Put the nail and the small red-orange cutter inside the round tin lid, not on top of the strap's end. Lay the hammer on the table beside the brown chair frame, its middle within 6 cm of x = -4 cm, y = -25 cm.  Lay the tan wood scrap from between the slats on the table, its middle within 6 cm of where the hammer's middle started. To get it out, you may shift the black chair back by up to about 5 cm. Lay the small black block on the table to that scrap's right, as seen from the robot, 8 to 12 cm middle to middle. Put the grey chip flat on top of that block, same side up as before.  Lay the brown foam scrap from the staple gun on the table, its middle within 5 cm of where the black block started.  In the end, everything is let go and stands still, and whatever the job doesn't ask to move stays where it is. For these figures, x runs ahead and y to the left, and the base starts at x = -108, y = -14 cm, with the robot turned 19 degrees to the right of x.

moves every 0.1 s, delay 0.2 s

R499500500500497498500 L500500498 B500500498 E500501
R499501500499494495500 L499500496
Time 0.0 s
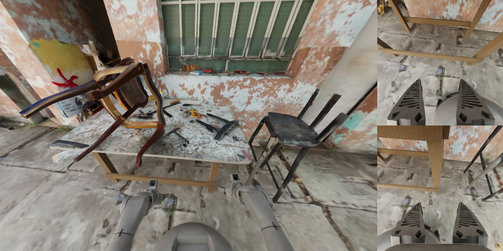C536 R567711349504582557600496498119e554608229 L446717340497589545600502503119e438608225 E500536

R498502500498486489500 L498501491499500500500
R497502500497480485500 L496501487
R499502500496474481491 L494502480498500500500
R501502500495471479491 L494503475497500500500
R504501502495471478491 L493504469496500500500
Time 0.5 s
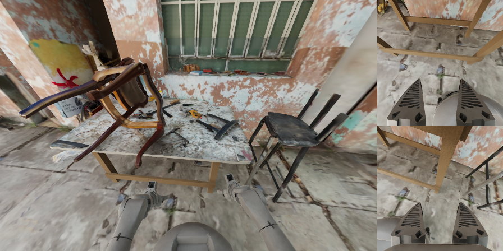C536 R562712347505583555594477526113e562609230 L445717335497590544600502503119e437607222 E500536

R506500504495471478495 L493505465496500500500
R506499505494471478492 L492505462496500500500
R507497506494471478495 L492505461495500499500
R508495509494471480493 L491505460495500499500
R508494511495472480495 L491504461496500500500
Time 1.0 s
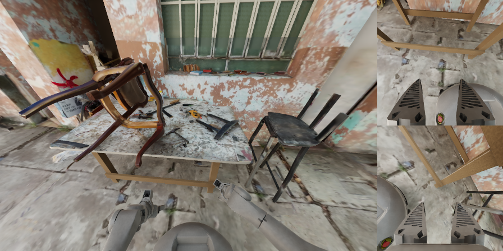C536 R559715343507588548546455576098e581606241 L441719318497593537600502503119e435604211 E500536

R509492513495472480492 L492504460496500500500
R506492513494472481495 L493505460495500500500
R506489516494472482493e516485535 L492505460495501500500
R502489516493470482495e512485533 L492504461496501500500
R500492509492469482492 L491504461496500500500
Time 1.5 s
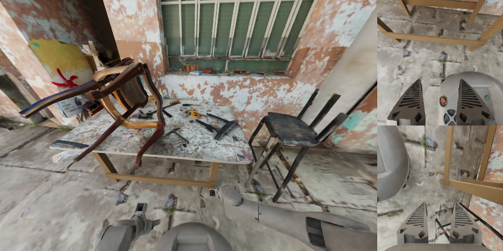C536 R560715343513590542491459591086e592601256 L437721301497595531600503502119e433600202 E500536

R500490511492470483495 L492504462496500499500
R500487512492470484493 L492503463496500499500
R500487511491469484495 L492503463496500500500
R500485508491469484492 L492503463496500500500
R499483508491469485495 L492503463496500500500
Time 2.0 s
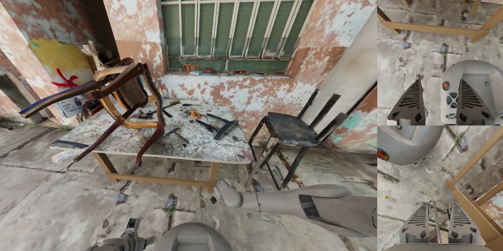C536 R560713342519592534434487574073e597592271 L432723282496597524600503502119e430594193 E500536

R501479506491468486493 L492503463497500500500
R503475505491468486500 L493503463497500499500
R510461503492470490495e526458522 L492504462496500499500
R515449502494471493500e537448514 L492504463496501500500
R522436506498479498500 L492504463496501500500
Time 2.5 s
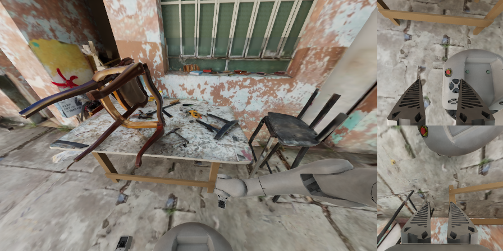C536 R563700340523593529404517520061e607575279 L427725262497599517600503501119e428586184 E500536

R524431506501486502500 L491504461496500500500
R528430508501489501500 L491504462496500500500
R528431509501489498500 L493504463496500500500
R526431515501489495500 L494503468497500500500
R526432518501488493500 L494503471497500499500
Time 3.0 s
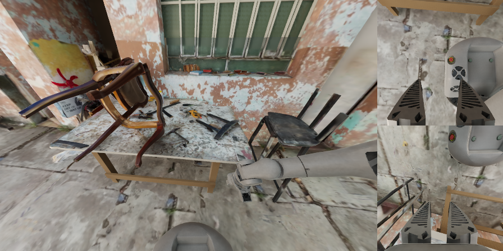C536 R574668342516593532402519494060e624553275 L423726244496599511600504500119e426580179 E500536

R523438522501489492500 L495502477
R520444523501491491500 L496501482498500500500
R513460518501494493500 L498501488
R508474513501496496500 L498501492
R504487506501498498500 L499501496
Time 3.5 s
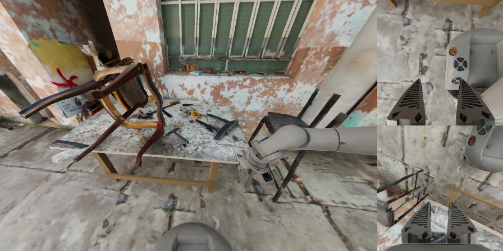C536 R583644349522591535407530479060e628543272 L421727235497600507600503500119e426577176 E500536

R503494504
R501497502
R500497502
R500497502
R500498502
R500498501
hold
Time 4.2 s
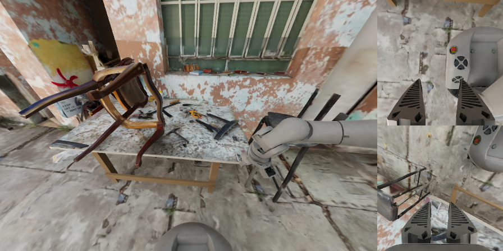C536 R584641350523591536408532478060e628541272 L421727234497600507600503500119e426577176 E500536

B505500504
B510500507
B515500511
B519499512
B520499513
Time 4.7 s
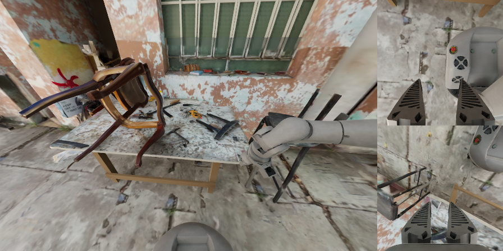C536 R583641352523590536408532477060e628541275 L421727235497600507600503501119e426576176 E500536

B521499513
B521499513
B521499513
B521499513
B522499513
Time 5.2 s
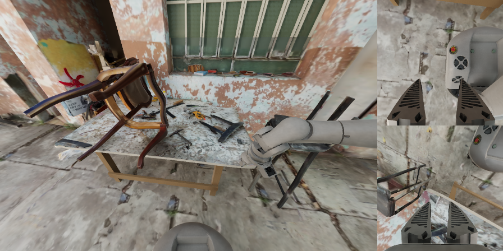C536 R582643355523590536408532477060e627543277 L420729238497600507600503501119e425578179 E500536

B522499513
B522499513
B522499513
B521499513
B521500513
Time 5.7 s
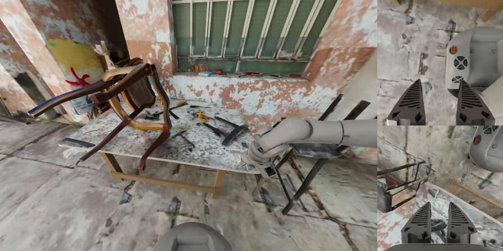C537 R586644354522590536408532476060e632544276 L426730234497600507600503502119e432579176 E500536

B521500513
B521500513
B522500513
B522500513
B522500514
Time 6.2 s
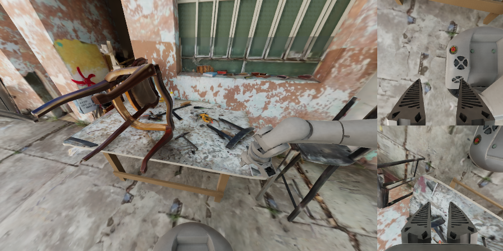C536 R586640356522590537409532475060e633540280 L427727235496600507600503504119e434576176 E500536

B522501514
B521501513
B521501513
B521501513
B522500513
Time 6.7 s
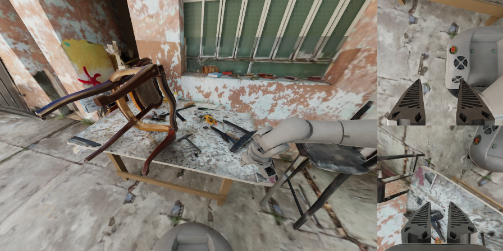C536 R585640356522590536408532476060e630540278 L423727238497600507600503502119e429576179 E500536

B522500513
B522500513
B522501513
B522501513
B522501513
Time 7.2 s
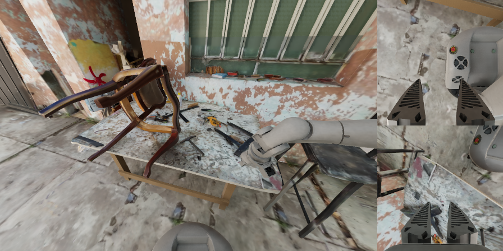C536 R585641354523590536408532477060e630541276 L423727236497600507600503501119e428576177 E500536

B522501513
B521500514
B521500514
B521500513
B521500513
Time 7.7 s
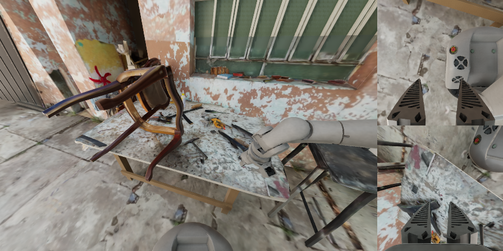C536 R582639356523590536408532477060e626539278 L419725239497600507600503501119e424575180 E500536

B522501513
B522501513
B522501513
B522501513
B522500513
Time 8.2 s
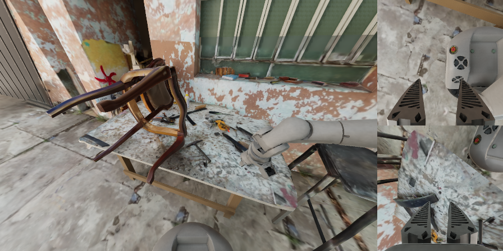C536 R586638357522590536408532476060e632538280 L426724237497600507600503503119e432573179 E500536

B522500513
B522500513
B522500513
B522500514
B522501513
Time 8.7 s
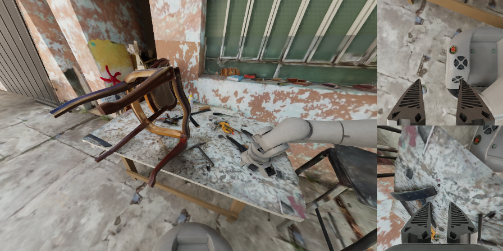C536 R584640355523590536408532477060e629540277 L422727238497600507600503501119e427576179 E500536

B521501513
B521501513
B521500513
B522500514
B522500513
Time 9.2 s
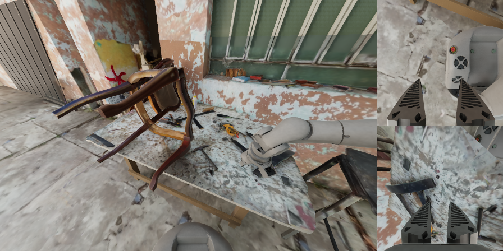C535 R587644355522590536408532476060e632544277 L425730237497600507600503502119e430580178 E500536

B522500513
B522500513
B517500509
B512501506
B507501503
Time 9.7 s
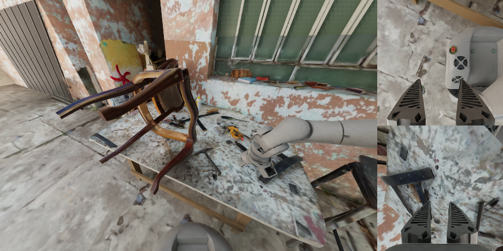C536 R578641356523590536408532477060e623541277 L416727239497600507600503501119e421576180 E500536

hold
hold
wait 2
R502496503499501499500
R505491507498501499500
R513477518496502498500
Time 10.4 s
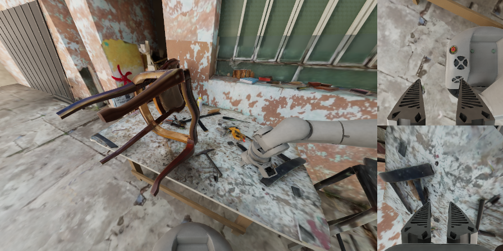C535 R585639353523591535408532477060e630537278 L424725235497600507600503502119e429574176 E500536

R518467524493504497500
R528458529492507497494
R534455529490509498494e485463530
R543460521490512500500e488464522
R546463516492514502500
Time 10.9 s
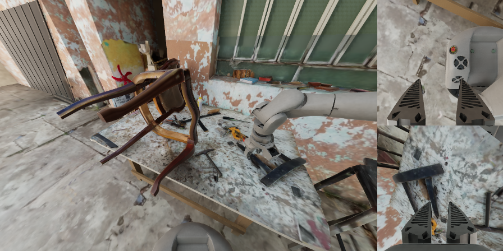C535 R596624361528594517407532481054e626530286 L424725235497600507600503502119e429574176 E500536

R554480498492519506500
R559495483491522508500
R557512470493522509500e509500486
R552523464494522509500e512505481
R544529464497520509500
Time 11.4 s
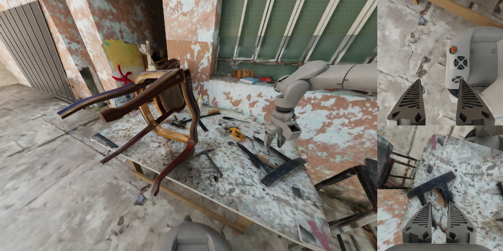C535 R625619356518598492402519511054e625524287 L424725235497600507600503502119e429574176 E500536

R538539460497518509500
R533548454496516509500
R529550454497515509500
R524547457498513508500
R520542461497512506500
